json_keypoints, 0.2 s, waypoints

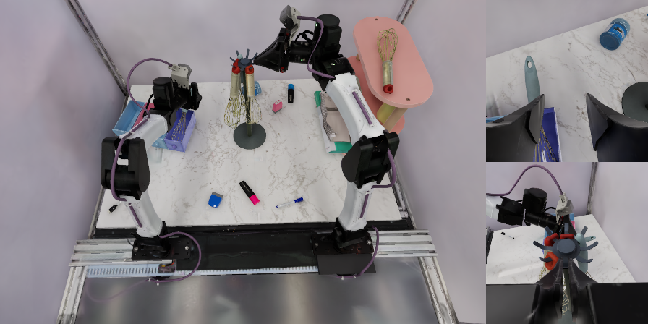R 454 -38 415, 23 97 -2, 97 -23 -2, 6. L 539 205 185, 87 -36 -35, -38 -93 1, 53. Camera -182 3 956, 48 2 -88, -2 -100 -3
{"right": {"points": [426.2, -155.1, 417.2, 440.9, -35.3, 415.1, 466.2, -41.2, 414.7]}, "left": {"points": [435.1, 247.9, 226.3, 525.4, 171.2, 185.2, 552.9, 239.0, 184.2]}}

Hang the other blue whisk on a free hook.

{"right": {"points": [426.1, -155.1, 417.4, 442.5, -35.7, 415.2, 464.4, -40.9, 414.9]}, "left": {"points": [454.3, 262.3, 218.6, 547.2, 197.9, 164.0, 569.3, 268.5, 168.5]}}
